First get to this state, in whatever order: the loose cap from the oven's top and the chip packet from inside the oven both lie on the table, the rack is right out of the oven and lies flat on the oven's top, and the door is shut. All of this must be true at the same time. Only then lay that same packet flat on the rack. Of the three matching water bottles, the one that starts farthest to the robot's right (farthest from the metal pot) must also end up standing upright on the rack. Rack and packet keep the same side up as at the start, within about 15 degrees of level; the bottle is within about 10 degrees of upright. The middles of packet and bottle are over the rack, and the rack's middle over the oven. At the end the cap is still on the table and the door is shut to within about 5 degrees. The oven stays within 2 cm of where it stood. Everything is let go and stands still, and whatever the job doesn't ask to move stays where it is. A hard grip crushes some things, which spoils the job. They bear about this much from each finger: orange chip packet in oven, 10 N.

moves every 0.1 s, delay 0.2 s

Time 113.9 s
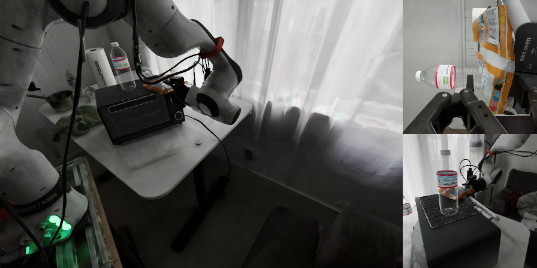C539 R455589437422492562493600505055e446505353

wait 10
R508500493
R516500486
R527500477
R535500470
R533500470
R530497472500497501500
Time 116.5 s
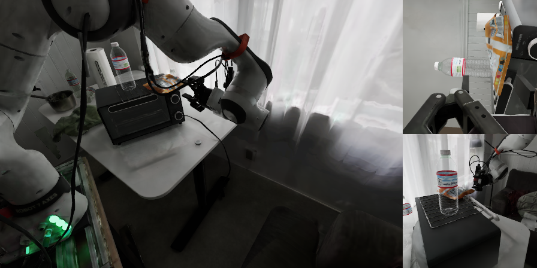C539 R476584422423491564495600507060e452509346

R498497495497497502500
R498497495497497502500
R498497495497497502500
R498498496498497501500
R499499498
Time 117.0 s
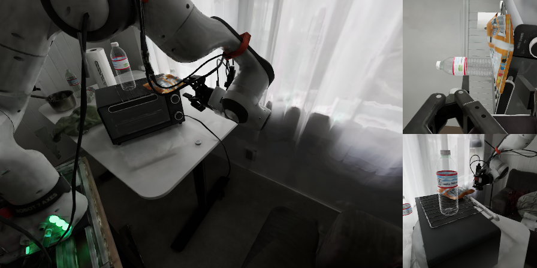C539 R476583421423491563494600507060e453509345

hold
hold
hold
hold
hold
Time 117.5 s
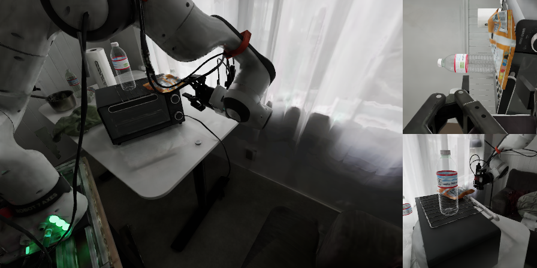C539 R476582420422492561493600505060e453509345

hold
hold
hold
hold
hold
